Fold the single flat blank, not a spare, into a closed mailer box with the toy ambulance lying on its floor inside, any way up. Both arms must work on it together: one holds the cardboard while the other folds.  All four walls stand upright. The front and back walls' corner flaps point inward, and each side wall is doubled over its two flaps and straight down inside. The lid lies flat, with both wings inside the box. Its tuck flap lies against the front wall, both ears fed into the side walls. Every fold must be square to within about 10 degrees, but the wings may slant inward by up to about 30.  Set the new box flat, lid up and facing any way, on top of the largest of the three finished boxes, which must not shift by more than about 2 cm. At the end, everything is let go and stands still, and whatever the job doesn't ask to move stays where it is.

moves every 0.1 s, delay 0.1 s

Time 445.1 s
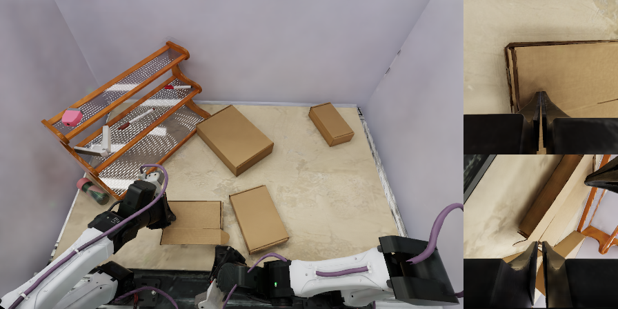C556 R490693298436567538445426538008 L456700326530578554594465499000

R509487494493478480500 L499505495
R508487498495480484492 L499505495
R506487501496482487492 L499505495
R507494508498486492500 L499505495
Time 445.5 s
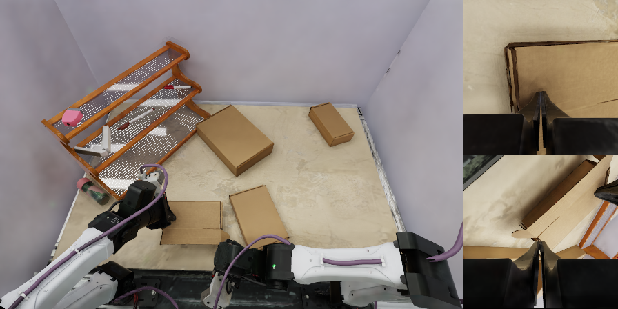C556 R492691299445580523428440534001 L456700326530578554594465499000

R506498514499490497500 L499505495
R507503519500493500500 L499505495
R508506520500494501500 L499505495
R505505512501494502500 L499505495
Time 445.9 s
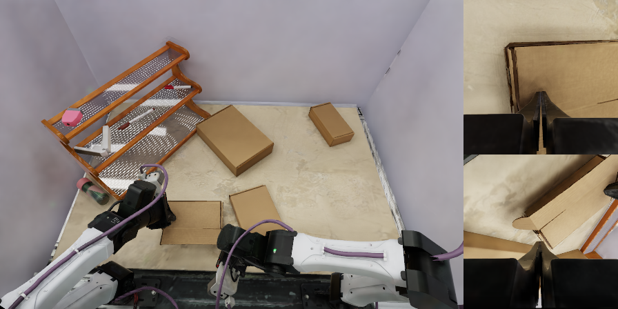C556 R495692304448584519423445532000 L456700326530578554594465499000

R502504510501494503500 L499505495
R499501509501494504500 L499505495
R499501510501495505500 L499505495
R498503508501497504500 L499505495
